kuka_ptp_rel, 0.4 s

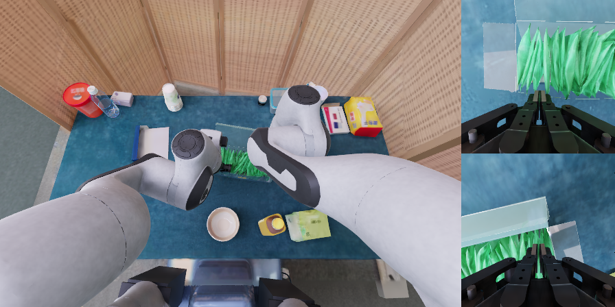R joints -1 13 12 -126 -2 136 -14, 530 -139 133, -4 1 -100, -31 -95 0, 3. L joints -34 5 11 -146 -10 161 -55, 462 57 114, 16 -11 -98, -9 -99 9, 1. Camera 242 -10 829, 37 3 -93, 10 -99 1

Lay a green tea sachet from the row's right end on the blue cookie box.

R: PTP_REL {A1 0.12, A2 -2.31, A3 -0.10, A4 0.73, A5 0.71, A6 -2.97, A7 -0.41}
R: GRIP(0.0)
L: PTP_REL {A1 -0.07, A2 -0.34, A3 0.10, A4 0.32, A5 0.46, A6 -0.64, A7 -0.43}
L: GRIP(0.0)
